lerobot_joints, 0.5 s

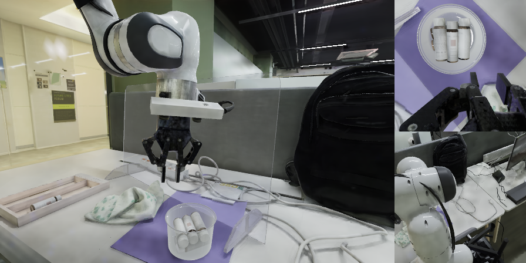R joints -14 4 2 -144 6 145 -60, 439 -85 160, -5 5 -100, -68 73 7, 29. Camera 83 -337 327, 88 45 -14, 46 -89 1
{"j1.pos": -13.8, "j2.pos": 3.8, "j3.pos": 2.2, "j4.pos": -144.4, "j5.pos": 5.5, "j6.pos": 144.7, "j7.pos": -59.6, "grip.pos": 33}

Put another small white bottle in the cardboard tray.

{"j1.pos": -17.8, "j2.pos": 11.3, "j3.pos": -0.1, "j4.pos": -135.1, "j5.pos": 5.5, "j6.pos": 141.4, "j7.pos": -69.9, "grip.pos": 34}
